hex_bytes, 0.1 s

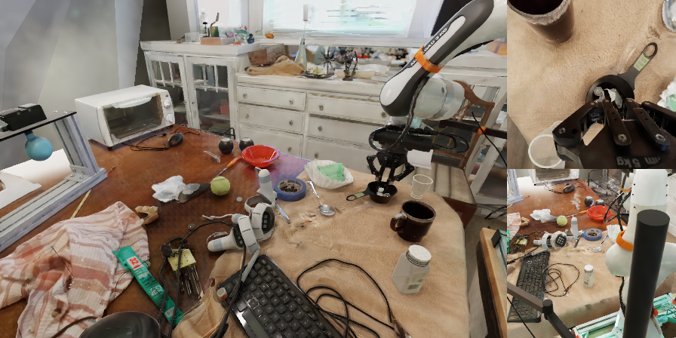R 393 455 643, -14 96 -22, -85 0 53, 17. Camera 506, -1 52 86, 100 1 0

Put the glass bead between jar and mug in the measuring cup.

7F67FF826800800800FED
